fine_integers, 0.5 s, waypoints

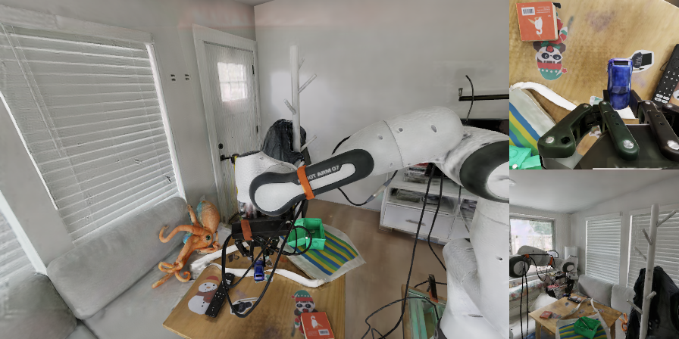R 543 159 128, -7 12 -99, 85 53 0, 31. Camera 269 571 632, 50 -79 -36, -86 -51 -7
54270,15939,12804,-14679,-26403,-1043,3117

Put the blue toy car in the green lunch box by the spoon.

48224,-5308,13864,-19032,-24559,-209,38
